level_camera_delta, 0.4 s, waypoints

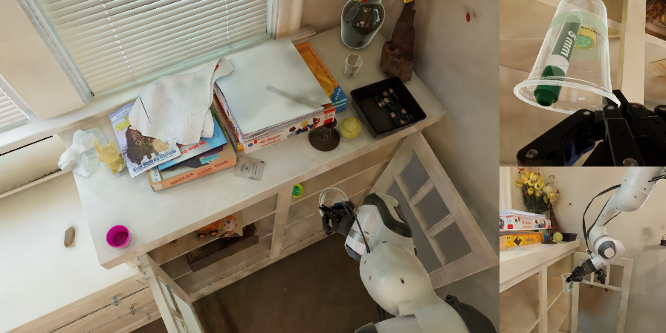R 239 1168 432, -46 62 63, -70 18 -69, 6. Camera 979, 0 89 45, 100 1 0

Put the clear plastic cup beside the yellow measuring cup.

R482569615500501501494
